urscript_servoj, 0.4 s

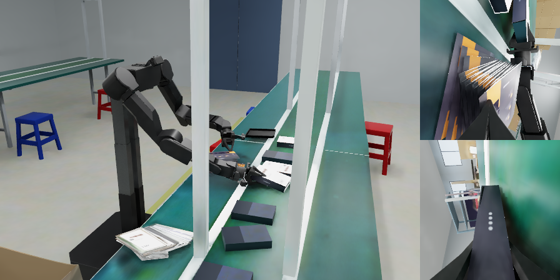R joints -40 -9 4 -22 -89 15 1, 675 -53 40, 96 19 -21, -21 2 -98, 34. L joints 13 -30 -22 90 102 23 -46, 445 160 80, 43 -76 -49, 23 -43 87, 0. Camera 993 -1665 832, -32 88 -34, 94 34 0
servoj([-0.6932, -0.1610, 0.0640, -0.3855, -1.5469, 0.2684, 0.0139]) # right
rq_move(169) # right
servoj([0.2331, -0.5290, -0.3884, 1.5656, 1.7738, 0.3927, -0.8069]) # left
rq_move(255) # left

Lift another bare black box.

servoj([-0.7326, -0.1419, 0.1262, -0.5457, -1.6864, -0.1345, -0.0055]) # right
rq_move(31) # right
servoj([0.1868, -0.5829, -0.3557, 1.5986, 1.8025, 0.3791, -0.8286]) # left
